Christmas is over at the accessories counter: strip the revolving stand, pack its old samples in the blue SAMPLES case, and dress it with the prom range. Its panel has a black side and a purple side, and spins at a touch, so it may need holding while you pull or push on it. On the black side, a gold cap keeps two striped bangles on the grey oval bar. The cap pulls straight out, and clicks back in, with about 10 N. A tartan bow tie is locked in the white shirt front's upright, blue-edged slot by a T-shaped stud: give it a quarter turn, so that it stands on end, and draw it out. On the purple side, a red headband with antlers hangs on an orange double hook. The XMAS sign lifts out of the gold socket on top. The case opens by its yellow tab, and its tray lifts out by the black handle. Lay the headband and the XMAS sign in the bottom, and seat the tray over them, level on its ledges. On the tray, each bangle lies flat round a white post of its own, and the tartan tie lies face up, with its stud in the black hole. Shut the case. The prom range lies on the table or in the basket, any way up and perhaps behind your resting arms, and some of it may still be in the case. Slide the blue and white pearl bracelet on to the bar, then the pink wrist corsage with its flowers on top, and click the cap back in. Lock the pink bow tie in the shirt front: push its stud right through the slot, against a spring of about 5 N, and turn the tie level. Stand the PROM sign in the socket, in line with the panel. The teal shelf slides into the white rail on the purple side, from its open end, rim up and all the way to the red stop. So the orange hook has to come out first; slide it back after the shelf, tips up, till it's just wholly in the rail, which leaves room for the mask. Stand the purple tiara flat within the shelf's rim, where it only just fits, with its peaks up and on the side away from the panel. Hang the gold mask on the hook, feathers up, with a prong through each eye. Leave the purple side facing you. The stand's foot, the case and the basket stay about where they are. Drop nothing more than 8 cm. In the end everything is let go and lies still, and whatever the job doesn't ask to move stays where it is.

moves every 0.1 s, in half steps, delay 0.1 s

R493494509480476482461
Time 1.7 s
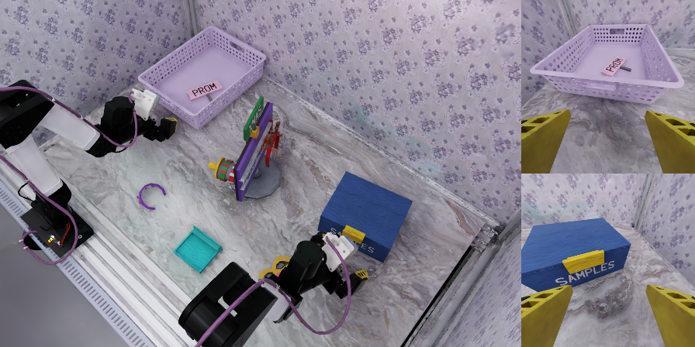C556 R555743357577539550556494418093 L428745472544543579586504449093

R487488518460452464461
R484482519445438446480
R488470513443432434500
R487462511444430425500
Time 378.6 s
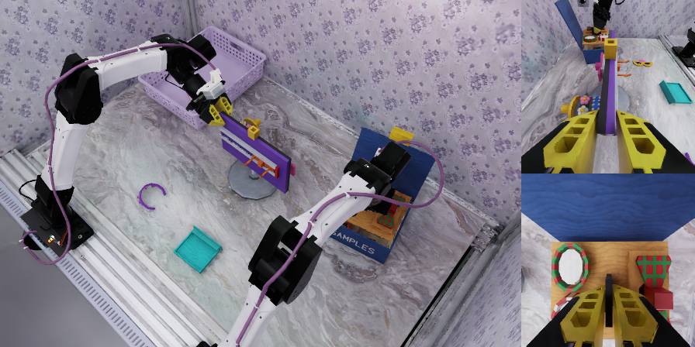C556 R569732390523589539586500450007 L480720442566550444436498423019

R503480507520502501494
R498494505515502499494
R493512503509500501494
R495510504506500500494
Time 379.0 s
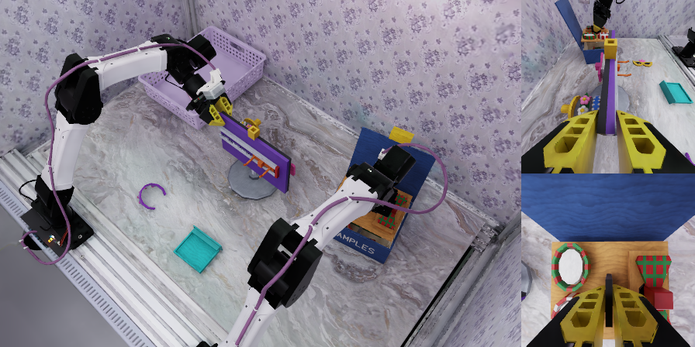C556 R569731390521587544586504450007 L480720442566550444436498423019

R500502506506500500494
R503494507506502498494
R502494506506502498494
R502494506506502498494
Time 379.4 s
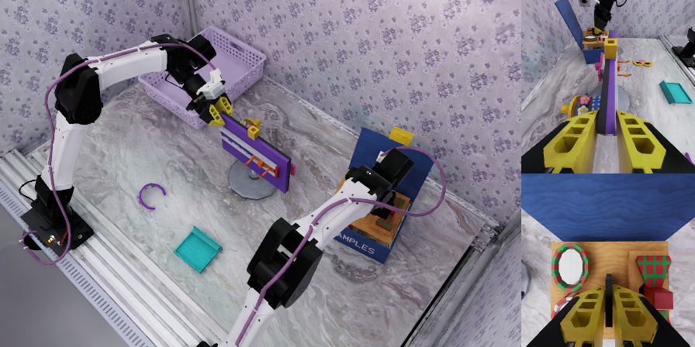C556 R569733390520588544586505450007 L480720442566550444436498423019

R502494506506502498494
R501496504
R499496503
R499494503
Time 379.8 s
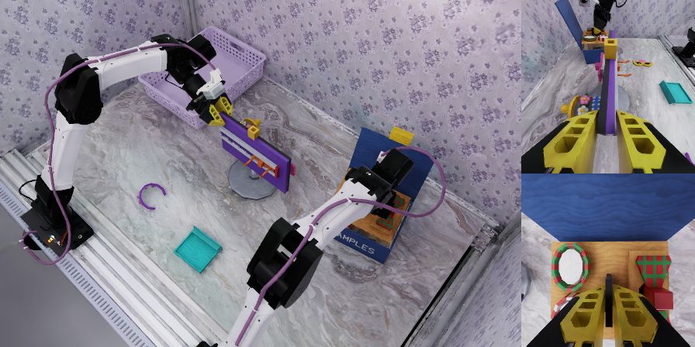C556 R569733390521587545586505449007 L480720442566550444436498423019

R498494501
R498496501
hold
hold
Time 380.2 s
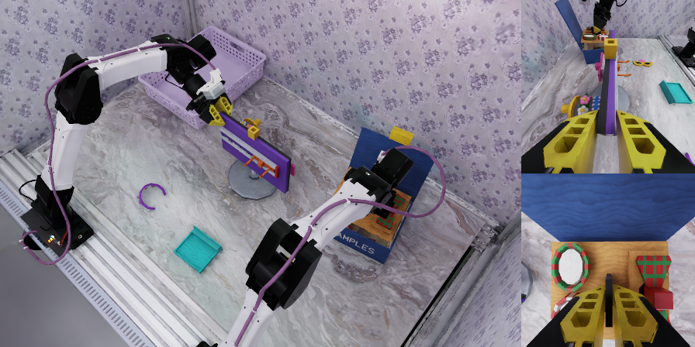C556 R569732390522586546586505449007 L480720442566550444436498423019

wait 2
R501508502
R503514503502500499494
R503522503
R503526501500500500494
R503522501498500501494
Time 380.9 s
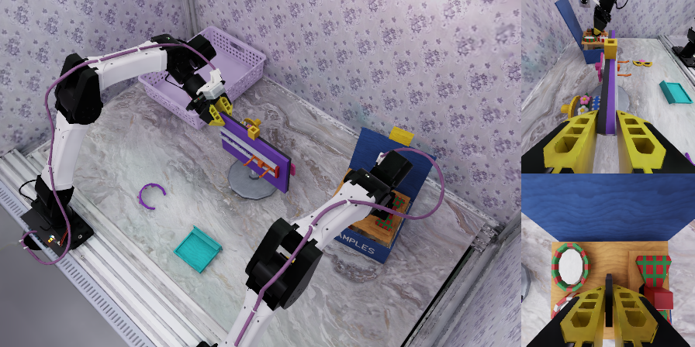C556 R569734390521586546586506449007 L480720442566550444436498423019

R503520501
R503518501
R502518499
R503510501
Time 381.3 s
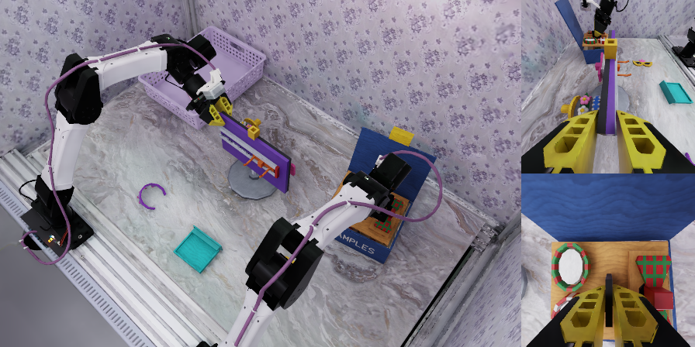C556 R569736390521586546586506449007 L480720442566550444436498423019

R503510501
R503510501
R502510499
R502510499
R502510499
R502510499
R502510499
R502510499
R502510499
R502510499
R502508499
R502508499
R502508499
R502508499
R502508499
R502506499
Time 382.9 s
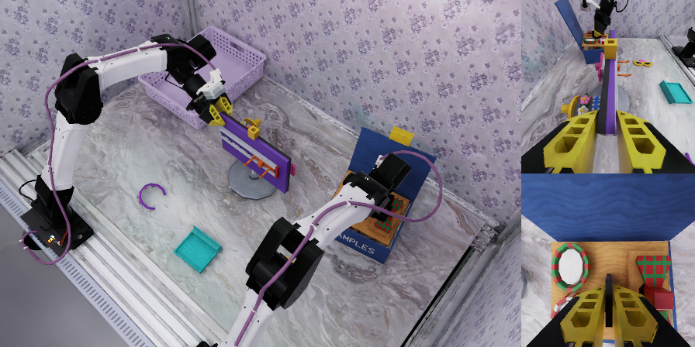C556 R569736390521586546586506449007 L480720442566550444436498423019

hold
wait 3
R502496495
R503494490501500502494
R506494487
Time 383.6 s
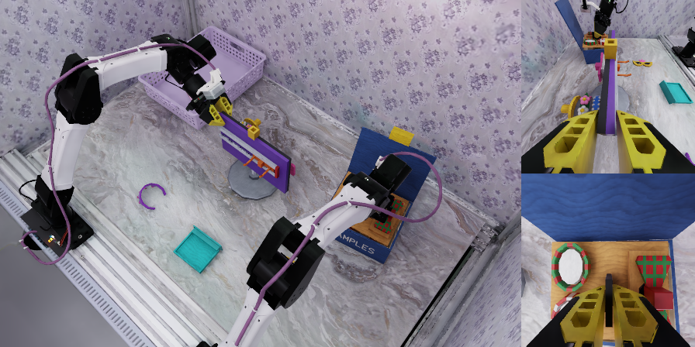C556 R569737390521586546586506449007 L480720442566550444436498423019

R505492485
R499492492
R499492492
R499492492
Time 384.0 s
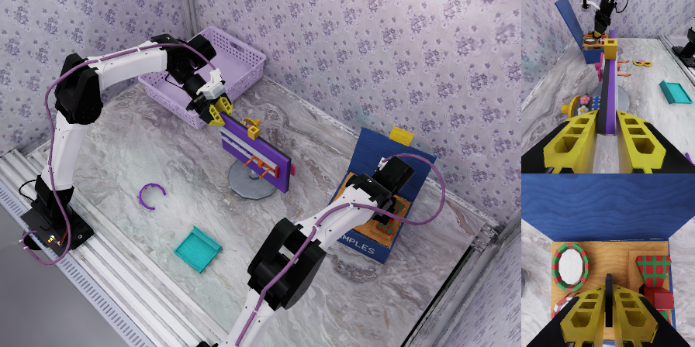C556 R570737389521586546586507449007 L480720442566550444436498423019

R499492492
R499492492
R499492492
R499492492
R500492494
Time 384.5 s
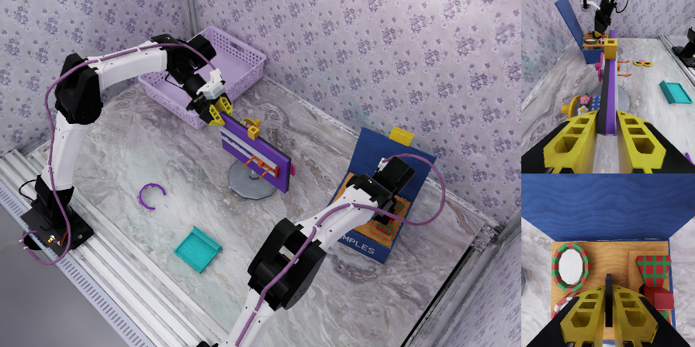C556 R570737389520586546586507450007 L480720442566550444436498423019

R500492494
R500492496
R501490497
R501490497
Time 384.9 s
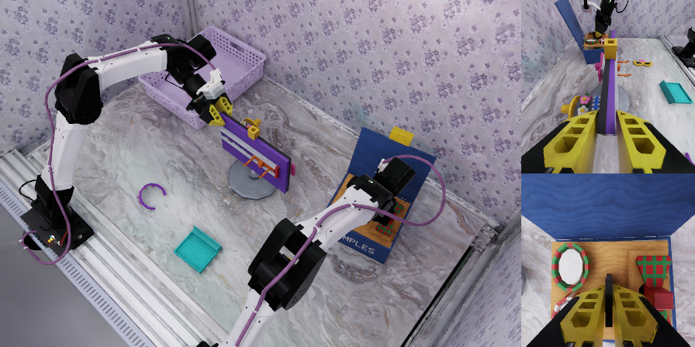C556 R570737389519587546586508450007 L480720442566550444436498423019

R501492497
R502492499
R500492500
R502490499
R502492499
R502492499
R502492499
R502492499
R500492500
R500492500
R500494500
R500494500
R500494500
hold
